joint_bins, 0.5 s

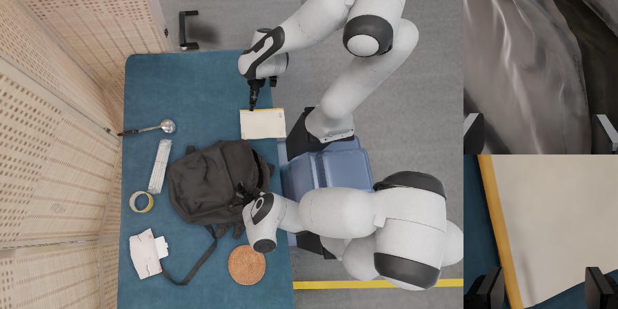R joints -46 -1 19 -161 51 142 72, 314 -340 72, 13 46 -88, 14 87 47, 48. L joints -49 5 29 -155 -89 143 142, 360 40 86, 7 -63 -77, -80 43 -42, 62. Camera 430 183 1195, -1 -25 -97, -100 6 0

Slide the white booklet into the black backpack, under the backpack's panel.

97 139 93 129 119 80 90 144 143 127 141 128 117 92 116 186
